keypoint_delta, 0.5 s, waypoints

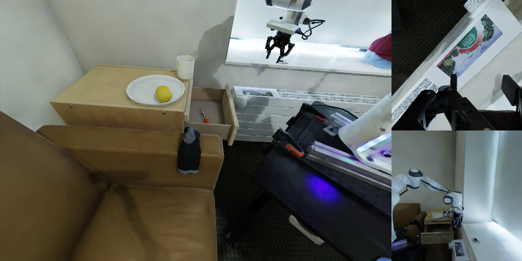R 446 292 855, -3 100 2, -65 -4 76, 62. Camera 423, 4 72 69, 100 -6 0

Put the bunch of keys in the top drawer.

R635493629471497480538504505
